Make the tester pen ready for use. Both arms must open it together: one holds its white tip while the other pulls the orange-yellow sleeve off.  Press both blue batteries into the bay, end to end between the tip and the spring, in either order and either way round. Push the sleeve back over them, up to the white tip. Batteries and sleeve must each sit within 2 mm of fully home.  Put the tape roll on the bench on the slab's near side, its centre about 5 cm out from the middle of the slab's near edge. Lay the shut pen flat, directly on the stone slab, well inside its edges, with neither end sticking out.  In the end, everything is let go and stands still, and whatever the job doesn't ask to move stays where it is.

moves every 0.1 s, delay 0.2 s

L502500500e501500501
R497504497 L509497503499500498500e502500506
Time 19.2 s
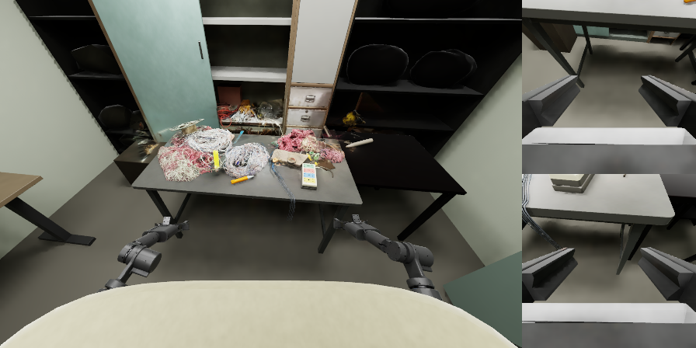C542 R607691379500566575600499501079e609638243 L401696378500568573600500500079e396638244 E500543

R497504497 L518496504497499496500e504500513
R499502498 L526493506495499495500e506499519
R499502498 L534490506493500495500e507499524
R498502498 L540487505492500494500e509498527
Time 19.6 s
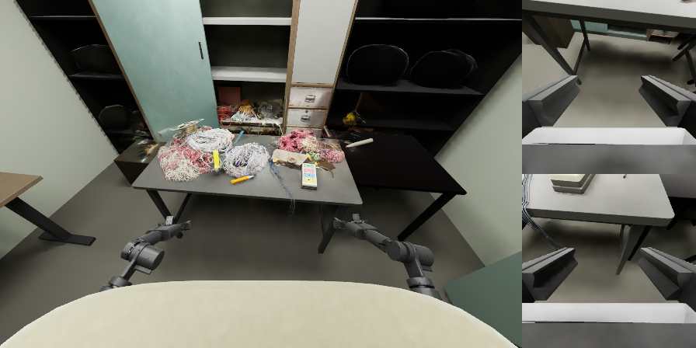C542 R607691379500566575600499501079e609638243 L408696378502572569600495502079e398638248 E500543

L545483502492500494500e511496529
L548479499491501494500e512495531
L548476495490502495500e513492534
L547472492490502497500e513490536
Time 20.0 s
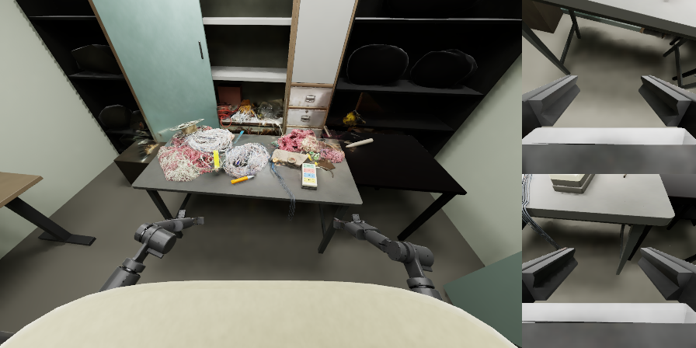C542 R607692378500566575600499501079e609638243 L426690377509580559599486503079e402636260 E500543

L543470488490502499500e514488536
L538467484490503500500e514486536
L532466481490503502500e514484535
L525466480492503504500e514483533
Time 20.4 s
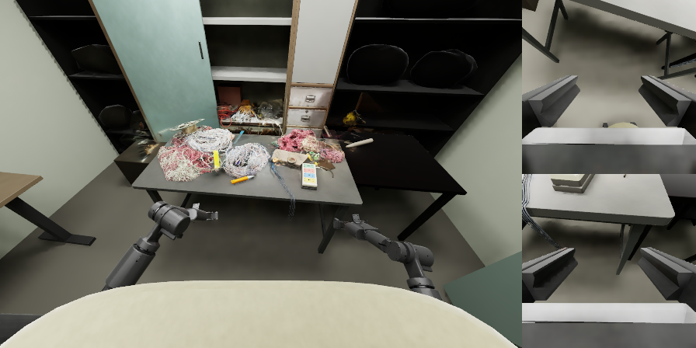C542 R607692378500566575600499501079e609638243 L445679371513588545599484503079e408632274 E500543

L519466480493503505500e513483529
L512468481494502506500e513482527
L507470483495502507500e512483524
L503473485497501507500e510485520
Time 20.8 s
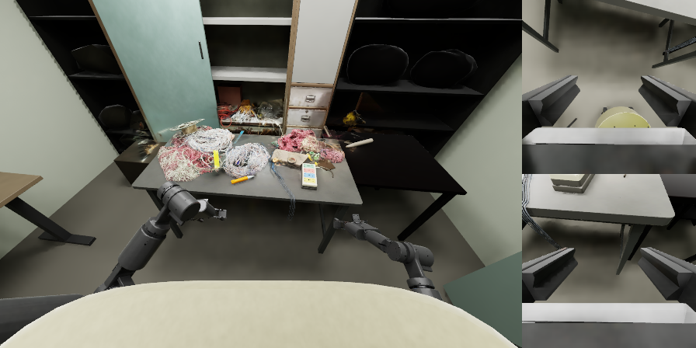C542 R607692378500566575600499501079e609638243 L453665362508594533600491501079e414625286 E500543

L501477488498501506500e507487516
L499483492499501504500e505490511
L499489496500501502500e503494507
L499495499e501497503
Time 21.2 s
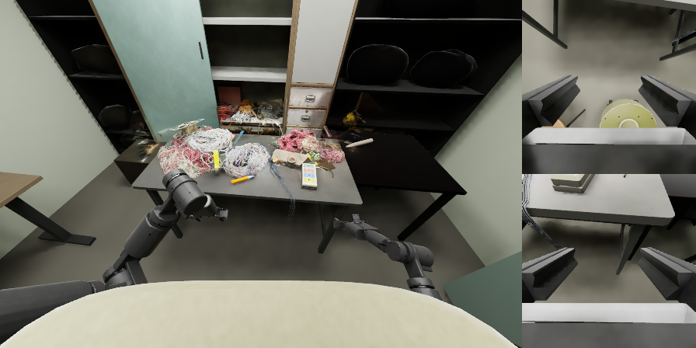C542 R607692378500566575600499501079e609638243 L454656356501596529600499499079e417621292 E500543

L499498501
hold
hold
hold
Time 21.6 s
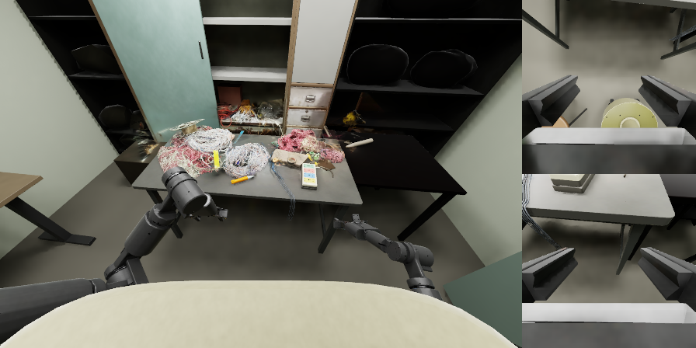C542 R607692378500566575600499501079e609638244 L454655356501596529600500499079e418620293 E500543

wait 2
R496501501499500501500e499500503
R486504502497501504500e495500509
R471506505494501507500e489499518
R456506506490501509500e484498528
R444503506488502511500e481495536
R436498504486502511500e477492540
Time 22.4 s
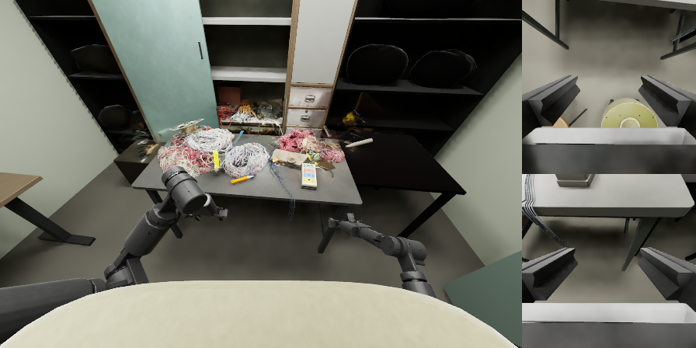C542 R596694379495573568600509498079e605637251 L454655356501596529600500499079e418620293 E500543

R432491501484502510500e474488545
R432483499484502508500e472483547
R436475495484503505500e472478547
R443467490484504502500e471473547
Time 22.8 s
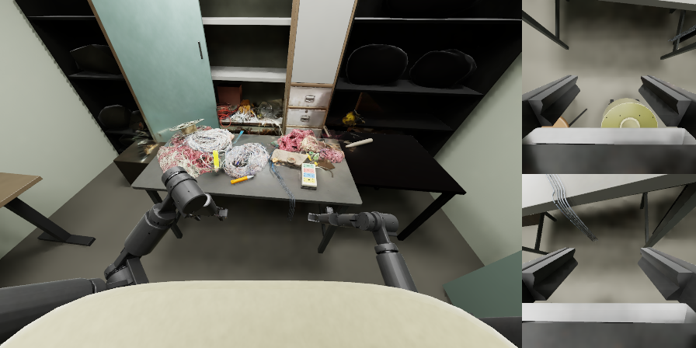C542 R568692380485585550597523490079e595632268 L454655356501596529600500499079e417620293 E500543

R453461487485505498500e472470544
R464458486487506495500e473467540
R475455485490506493500e475466535
R484456485492507491500e477467529
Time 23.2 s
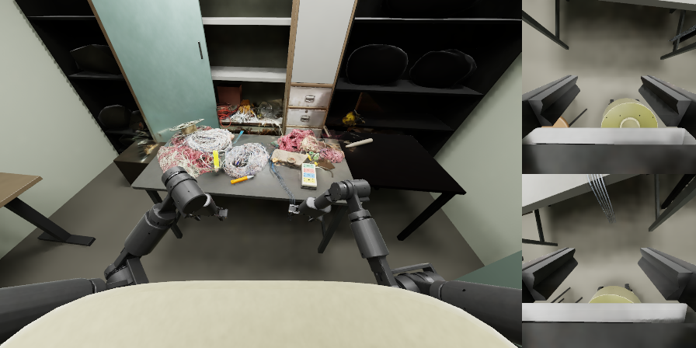C542 R548678374489595530595519476079e583620286 L454655356501596529600500499079e417620293 E500543

R492459487494508490500e480469524
R496463489497507492500e484474518
R499472491499505494500e489482511
R500484495499503496500e493489507
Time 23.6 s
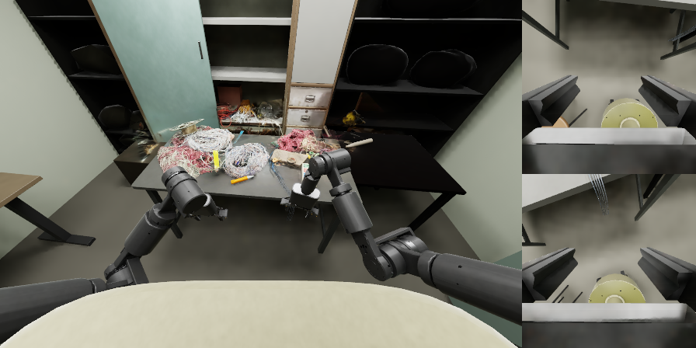C542 R543661368504598522593504464079e575609297 L454655356501596529600500499079e418620293 E500543

R500494498e497494503
hold
hold
hold
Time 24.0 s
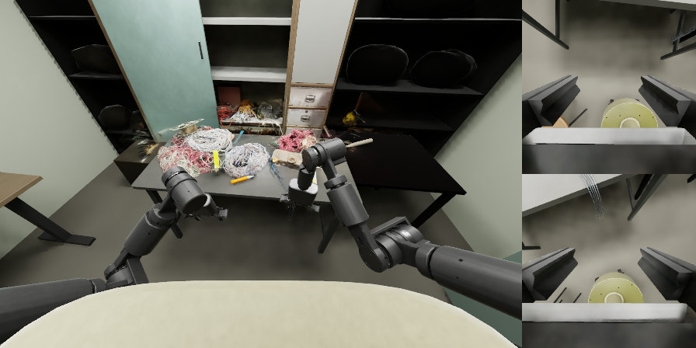C542 R543657366508598520592501462079e573605299 L454655356501596529600500499079e418620294 E500543

hold
B505500500
B510500500
B515500500
B518499500
B519499500
B519499500
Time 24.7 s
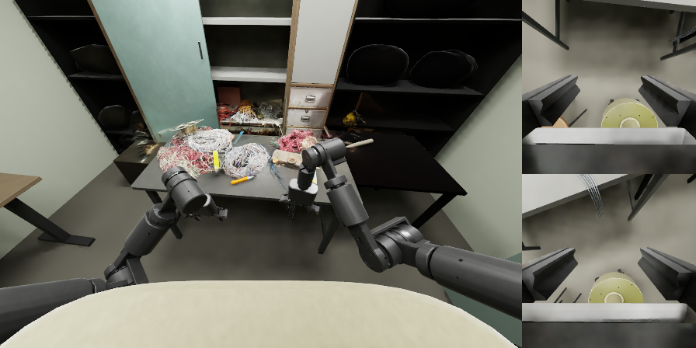C542 R543657367508598520592501462079e573605300 L454655357501596529600500499079e418620295 E500543

B519499500
B519499500
B519498500
B519498500
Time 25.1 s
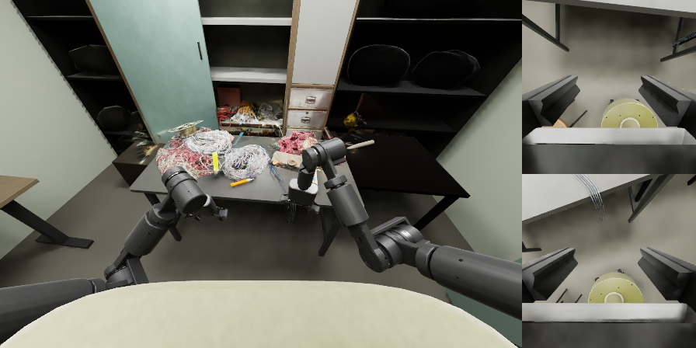C543 R540659363508598520592501462079e570607296 L450657352501596529600500499079e414621290 E500543

B519498500
B519498500
B519498500
B519498500
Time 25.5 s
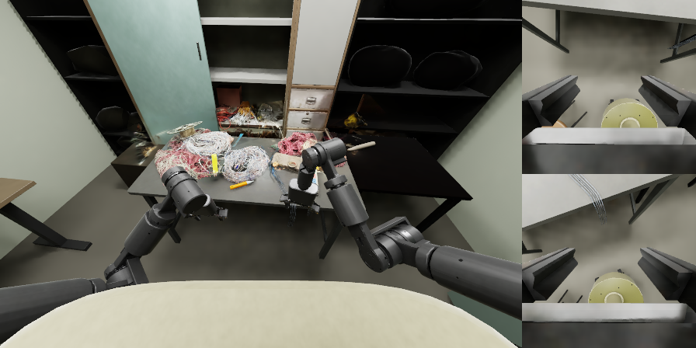C543 R540663362508598520593501462079e570611295 L450661351500596529600500499079e415625289 E500543

B520498500
B520499500
B520499500
B519499500
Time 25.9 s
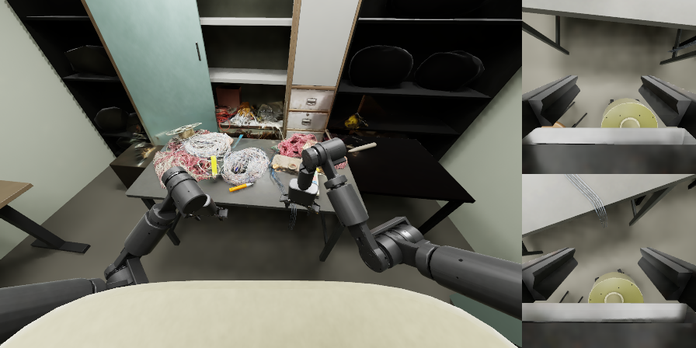C543 R540657364508598520592501462079e570605296 L450655353501596529600500499079e414619290 E500543

B519498500
B519498500
B519498500
B519498500
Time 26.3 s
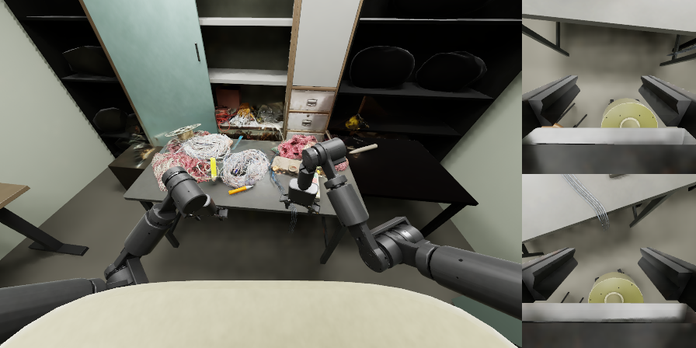C543 R541659364508598520592501462079e572607297 L452657353501596529600500499079e416621291 E500543

B519498500
B519498500
B519499500
B519499500
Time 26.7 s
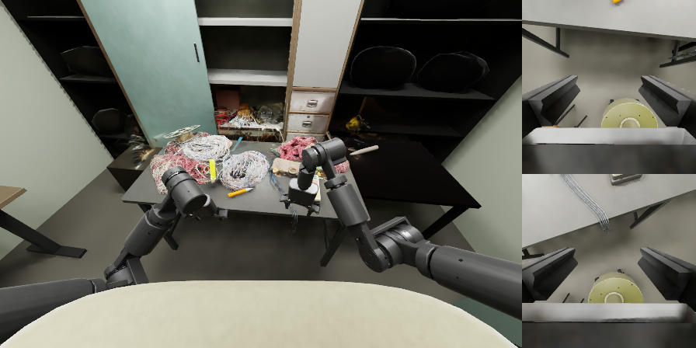C543 R540659364508598520593501462079e570607297 L450657353501596529600500499079e414622290 E500543

B519499500
B520498500
B520498500
B520498500
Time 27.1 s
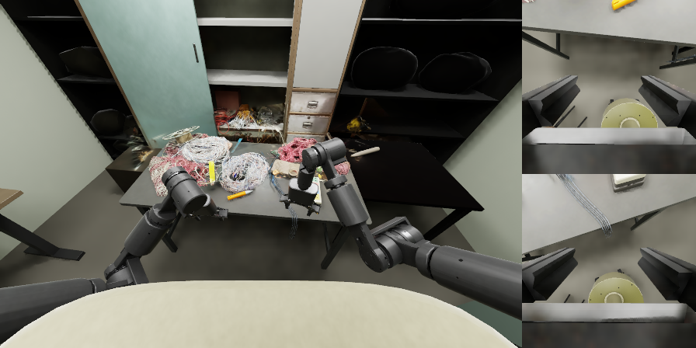C543 R542661360508598520593501462079e572609293 L452659349500596529600500500079e417624286 E500543

B519498500
B519498500
B519498500
B519499500
